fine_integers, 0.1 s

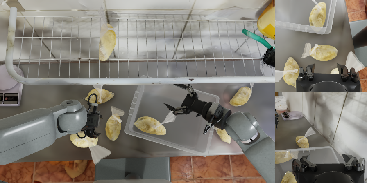R 417 -153 264, 50 69 -53, 85 -49 16, 89. L 294 139 196, 5 -20 -98, -99 10 -7, 63. Camera 163 -5 1158, 28 -2 -96, 0 -100 2
41718,-15339,26387,-20845,-13310,-12777,8940,29383,13942,19560,20230,-22529,2787,6313

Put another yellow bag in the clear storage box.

41912,-7837,23261,-20007,-14726,-12229,8940,27770,20842,19579,20753,-21661,2450,6415
